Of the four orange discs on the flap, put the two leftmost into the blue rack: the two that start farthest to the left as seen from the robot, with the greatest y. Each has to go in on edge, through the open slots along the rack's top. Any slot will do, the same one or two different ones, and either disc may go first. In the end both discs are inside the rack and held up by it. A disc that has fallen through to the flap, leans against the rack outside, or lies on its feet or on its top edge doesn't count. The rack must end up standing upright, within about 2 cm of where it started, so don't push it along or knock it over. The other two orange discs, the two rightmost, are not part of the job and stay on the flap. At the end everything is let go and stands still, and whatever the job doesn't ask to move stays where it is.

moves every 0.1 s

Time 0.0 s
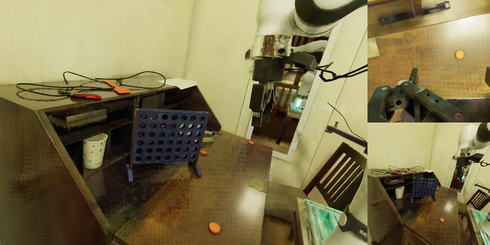C519 R559539378510599486440495420088e662454340

R495507496499498498493
R490515492497497495493
R484526487495494491487
R477535483494492489493
R475533485493492489494
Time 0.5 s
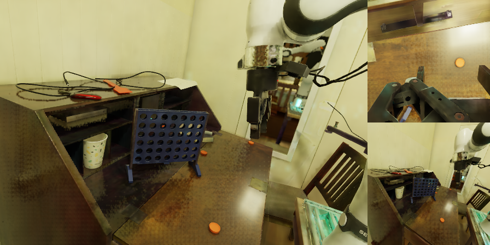C519 R558546374518597484443497418073e655452343

R471535486493491489493
R470536486492491488493
R471532488493492489495
R471534487493491489492
R471536487493491488492
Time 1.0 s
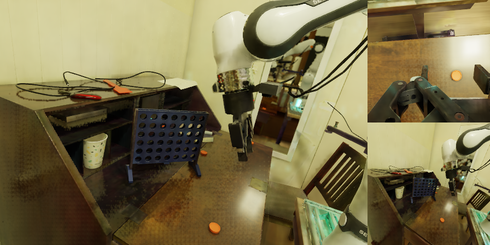C519 R552559369534592480452499413061e634449351

R474532488493492489495
R474535488494492487500
R475537488494491486500
R478532489494492487500
R479534490495491485500
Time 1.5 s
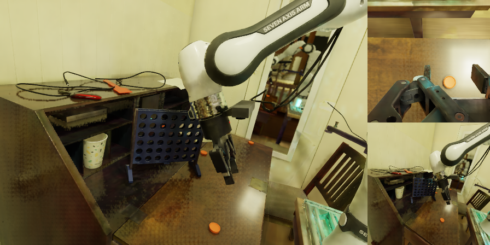C519 R545573364548585477459499409058e612453358

R480536492495490484500
R482532495496491486500
R482536496496490485500
R484536498497490485500
R484534499497490485500
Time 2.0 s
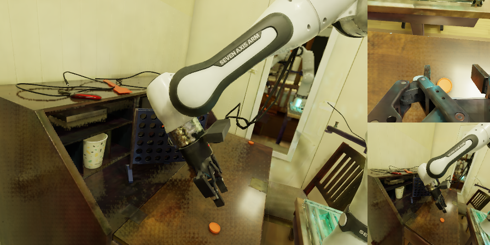C519 R541587360563574478468500405058e593463362

R487523501498493489500
R488519502499494491500
R490515504499494492500
R492512504500494493500
R492511503500495493500
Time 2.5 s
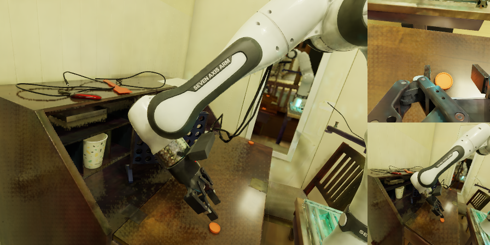C519 R539596360571567480472501404058e581472364

R493509503500495494500
R494508503500495494500
R494507504500496495500
R494506504500496495500
R495506504500496496500
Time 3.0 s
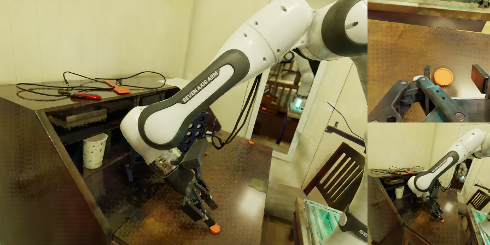C519 R538600359575563481475501403058e576477365

R495504504500496496500
R496501504500496497500
R496498504500497498500
R496496504500497498500
R497495504500497498500
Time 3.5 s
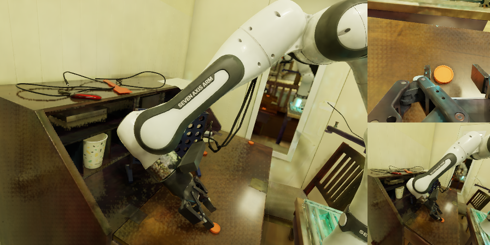C519 R537601359576562482476501403058e574480365

R497495504500497499500
R497497503
R499499502
hold
hold
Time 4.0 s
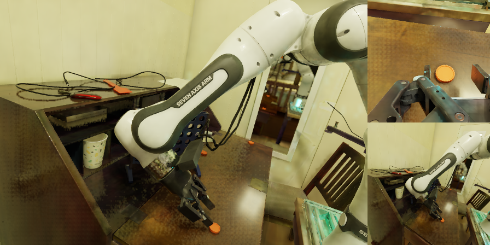C519 R537600360577561484478502402058e574480365

hold
R502503500500500500495
R504506500500500500495
R507511499500500500493
R509515499
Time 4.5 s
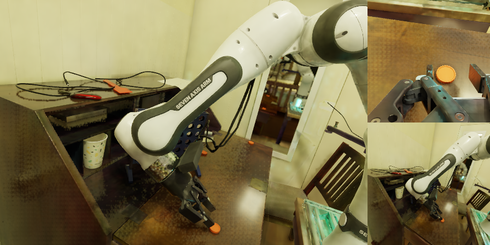C519 R538602360578560484478502402051e573481365

R510516498
R508514499
R506513499
R505513499501501503500
R505513499501501503500
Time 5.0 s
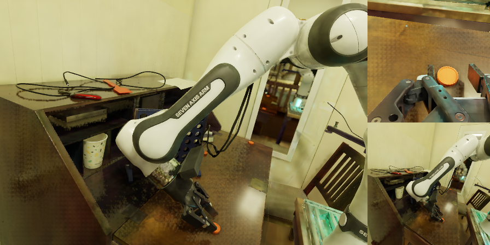C519 R540605360579559484479502402050e572482365

R505514499501501503500
R506515499501501503500
R505513500501501503500
R504510500501501503500
R503507500501501503500
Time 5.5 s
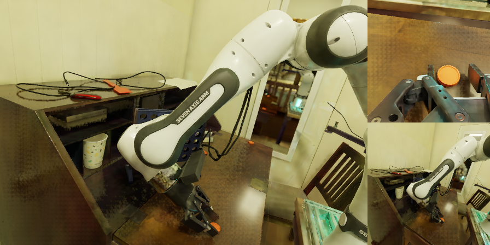C519 R541608359579559484479502402050e571483365

R502506501501501503500
R502505501501501503500
R502504501
R502501501
R502501501
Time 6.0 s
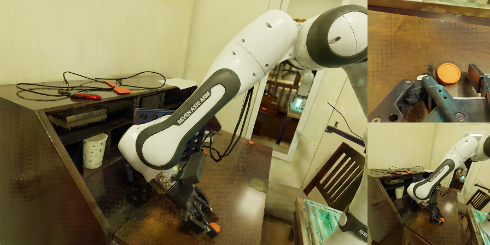C519 R541609359578560484478502402050e572483365

R502501501
R502501500
R501501500500500500460
R500501499500500500460
R500501499500500500460
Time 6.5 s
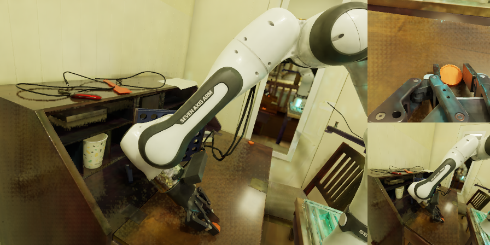C519 R541609360577561484478502402033e573482365

R500502499500500500464
R500502499500500500471
R500502499500500500471
R500502499500500500471
R500502499
R500502499
R500502499
R500502499
R500502499
R500502499
R500502499
R500502499
R500502499
R500502499
R500502499
R500502499
R501492497501502502490
R502481495501504505490
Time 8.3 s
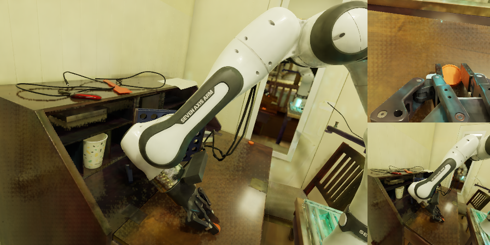C519 R541609360577562484478502402030e574480365

R500462495503508510490
R498444494504512515490
R493430498505515518490
R491424503505516520490
R489425509506517520490
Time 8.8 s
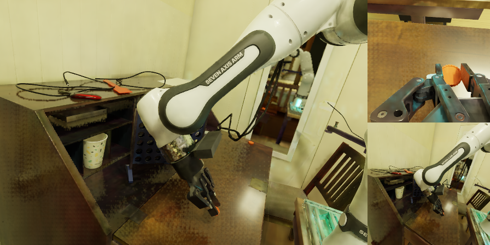C519 R537592361561576480466502406030e588466363

R487430512506517520490
R484436515507517519490
R481440517507517518490
R478443519508517518490
R475445521508517517490
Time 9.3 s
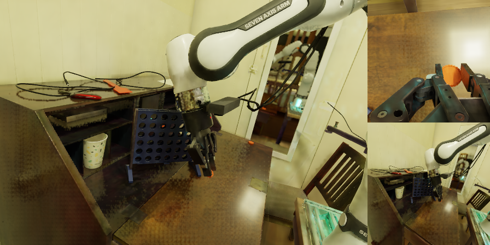C519 R530570370536591480449502414030e609454359

R473447523509517517490
R472449525509517516490
R470451527510516516490
R470453530510516515490
R468454533512516514490
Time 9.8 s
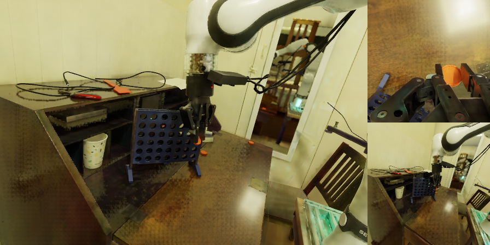C519 R519554382511599487433498426030e620451356

R467455536513516513490
R464456538514516512490
R463457539514516512490
R464462538513515510490
R467467534512513508490
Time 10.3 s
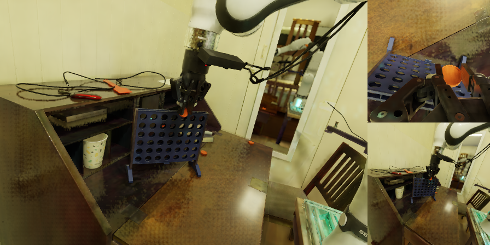C519 R507540396493600504420497440030e624450356

R471473530510511506490
R477481522507508504490
R478488519506507503490
R479493518506507502490
R479496517506506502490
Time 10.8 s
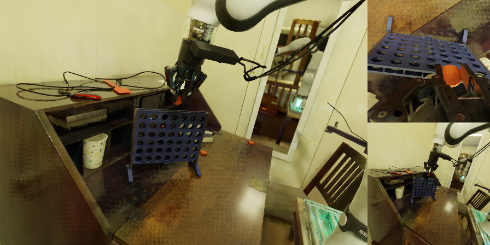C519 R502535403487598515415496447030e623450356

R481497515505506501490
R482497513504505501490
R483496512503505500490
R484496512503504500490
R484496512503504501490
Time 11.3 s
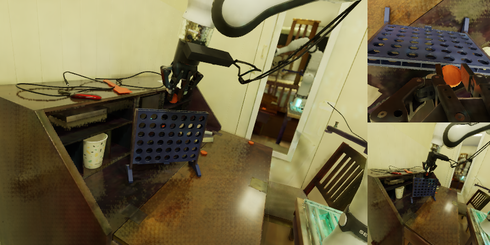C519 R499535407485597520413497450030e621450357

R485496511503504501490
R487496509502503500490
R489496507502503499490
R490496505
R490496505
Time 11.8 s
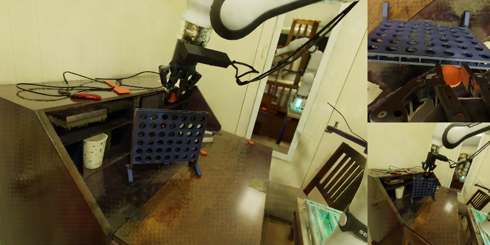C519 R497535408484596522412496452030e620451357

R491496504
R491496503
R492497503
R495498502
hold
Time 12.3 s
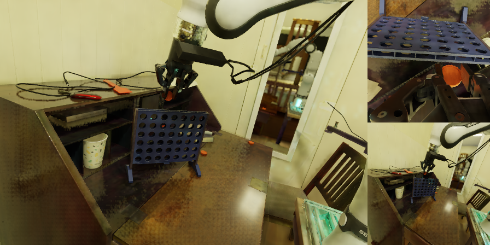C519 R494534409484596523412497453030e618451358

R502499500
R503498499
R503499499
R503499499
R503500499
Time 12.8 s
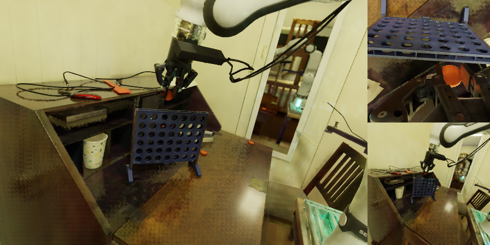C519 R494534409486596523412498453030e617451358

R503500499
R502500499
R502500499
R502500499
R502500499
R502500499
R502500499
R502500499
R502500499
R502500499
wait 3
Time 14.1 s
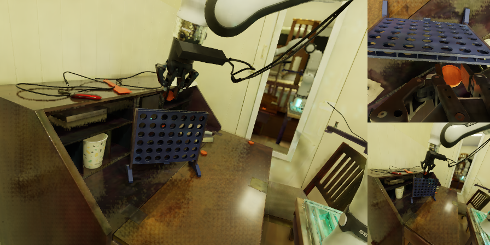C519 R495534409486596523412498453030e618451358

R496503501500502500490
R493506503500505500490
R492509503500506500490
R491512503500506499490
R491514503500505499490
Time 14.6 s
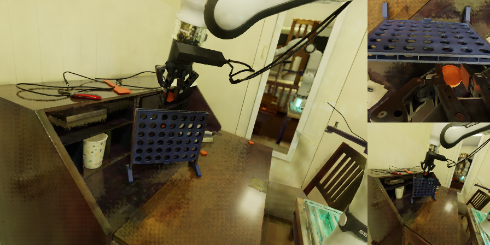C519 R495535409487596524409498458030e617451358

R490514503500505499490
R490514503500504499490
R489513503500504500490
R489509503
R489506503
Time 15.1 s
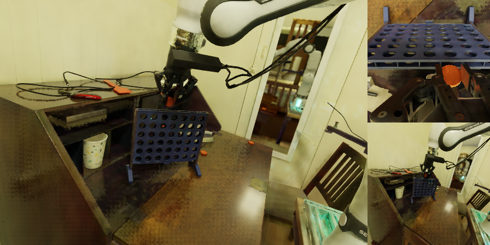C519 R496539410490596524407500462030e615452359

R489504502
R489503502
R489502502
R490501502
R493501501
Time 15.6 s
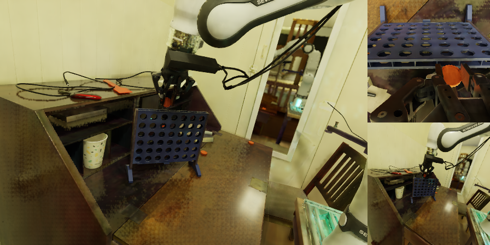C519 R494540410489596524407499463030e614453360

R496500501
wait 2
R502499500
R502499500
R503499500
R503499500
R502499500
R502499500
R502499499
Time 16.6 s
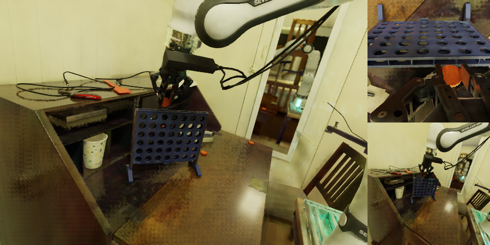C519 R492540410489596524407499463030e613453360

R502499499
R502499499
R502499499
R502500500
R502500500
R502500500
R502501499
R502501499
R502504499499500499490
R503507499
R502509499499500498490
R502510499
R500511500499500498490
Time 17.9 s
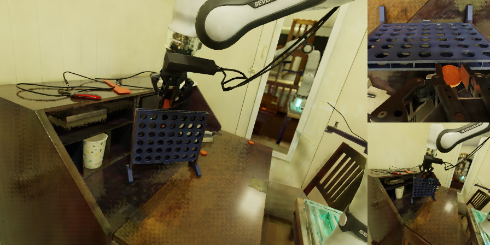C519 R493541410490597524407500463030e613453360

R499510500
R498510501
R497508502
R496507502
R495505502
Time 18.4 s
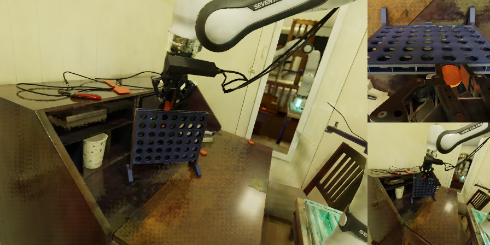C519 R494543410491597524407500463030e612453360

R495505502
R495505502
R495504502
R495504501
R495504501
R495503501
R496503500
R497503500
R498504501501500501490
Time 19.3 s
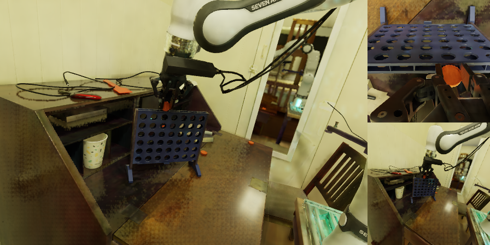C519 R493543411491597524407500463030e612453360

R499504501503500503490
R500504501505500504490
R502503500507500504490
R504500498508501504490
R507500496508501504490
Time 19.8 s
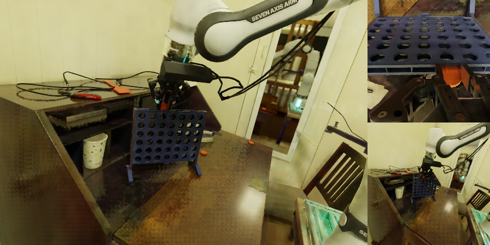C519 R491545412488594531407500462030e611453360

R508499494508501504490
R510499493508501505490
R510498494507501505490
R510498494506501504490
R511499494504501503490
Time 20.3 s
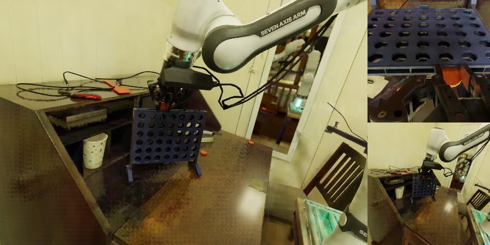C519 R491545412484591539407500462030e613453359

R510499495502501502490
R510499495
R510499495
R510499495
R509499496
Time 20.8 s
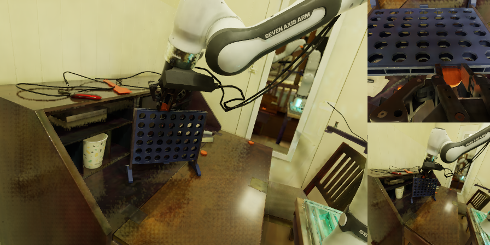C519 R492545411483590540407499463030e614452359

R508499498
R505499500
R503499502
R501499503
R500499503
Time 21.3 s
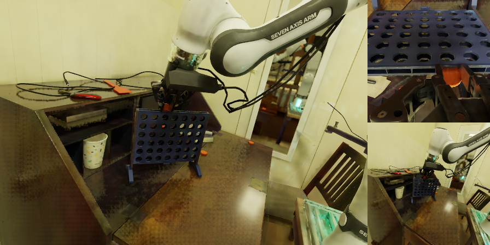C519 R493545410483590540407499463030e616452358

R500499502
R499499501
R499499501
R499499501
R499499501
R499499501
hold
R499499500
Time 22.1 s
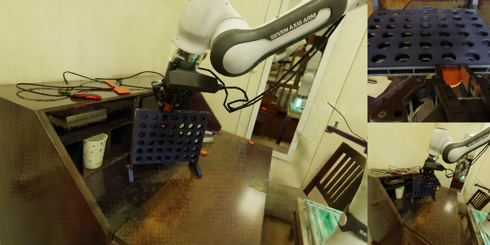C519 R494545411483590540407499463030e616452358

R498499499
R498499499
R498499500
R499499500
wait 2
R499499501500499500517
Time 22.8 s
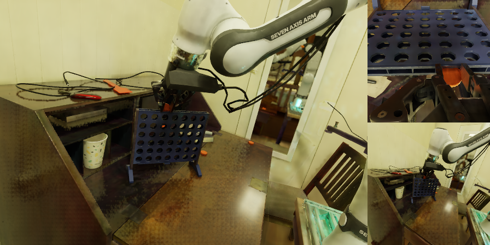C519 R493545411483590540407499463030e616452358

R499499501500499500517
R499499501500499500517
R499499501500500500508
hold
hold
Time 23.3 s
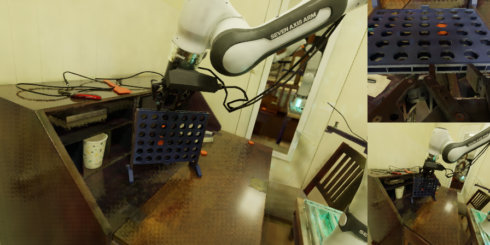C519 R493545411482590541407499463047e616452358

hold
hold
hold
hold
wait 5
R498492508
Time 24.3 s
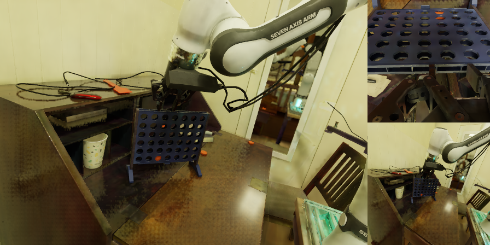C519 R493545411483590541407499463047e616452358

R496484517
R498481530497500499505
R502482538494501498505
R504485543491502497500
R509493543487503496500
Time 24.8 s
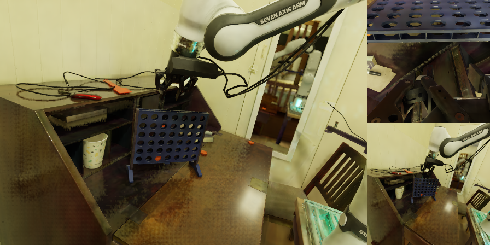C519 R495538423486592537407500464051e615452361

R512501541484503495500
R512507536484503496500
R514512534483503496500
R516516532482504496500
R516517529483504496500
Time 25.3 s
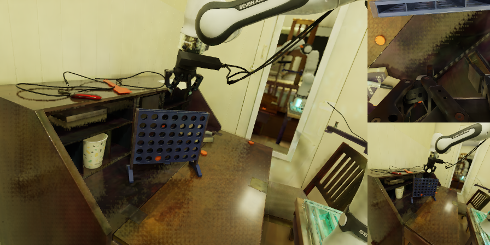C519 R503541438493598518405499469051e610455367

R517519529483504496506
R517521529482504496506
R516521526483504497505
R517523527482504497500
R518524527482504497500
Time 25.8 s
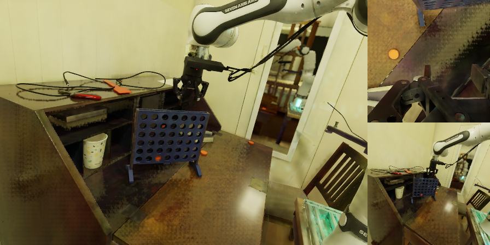C519 R513550448500600497404499474058e605459376

R517523525483504497500
R517525526483504498500
R518526525482504498500
R517526523483504498500
R517527524483504498500
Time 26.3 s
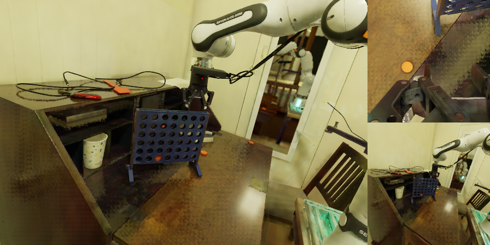C519 R523560457505597475402499478058e600467388

R517528524482505498500
R515527523483505499500
R516529524483505499500
R517531524483505499500
R515530522483504499500
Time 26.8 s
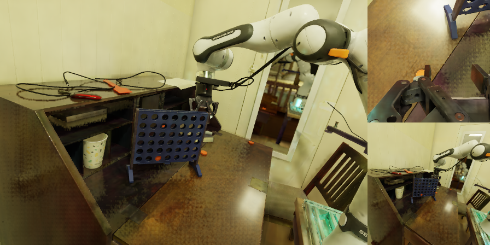C519 R533571464506589454401498483058e597480402

R515532521483504499500
R514534521484504499500
R513533520485504499500
R506524516489504500500
R502522512493503501500
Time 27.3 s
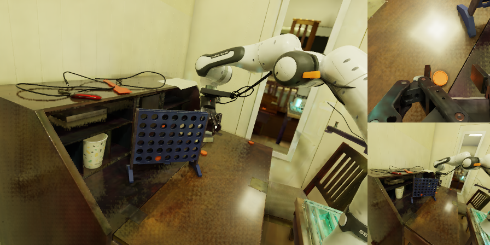C519 R542584470506578438401497487058e596498414

R499519509497502501500
R498516506
R498513503
R499511503499502501500
R499509504
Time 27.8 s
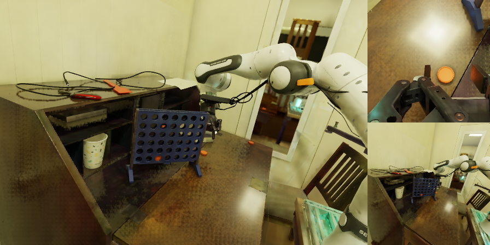C519 R543590470506576435401497487058e596504417

R499509505
R499509505
R498509505
R498509505
R497507505
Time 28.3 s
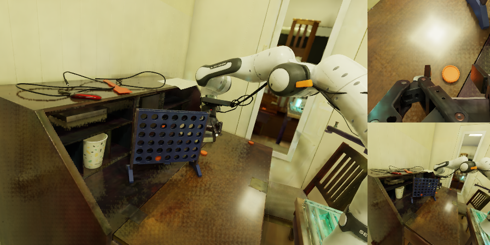C519 R545593471506575434401497487058e597506418

R495505506
R495503506502502501500
R494502506502502501500
R494502506502502501500
R494502505502503501500
